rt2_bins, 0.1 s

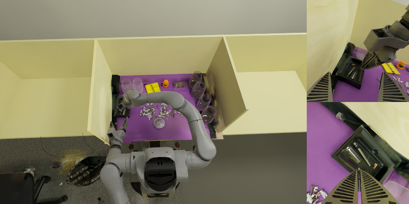R 508 222 68, 23 20 -95, 75 59 30, 4. L 348 265 157, 92 1 -39, 14 -94 30, 119. Camera -121 33 1352, 46 -2 -89, -4 -100 0

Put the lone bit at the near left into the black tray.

0 130 131 128 129 127 130 255 128 128 128 128 128 128 2
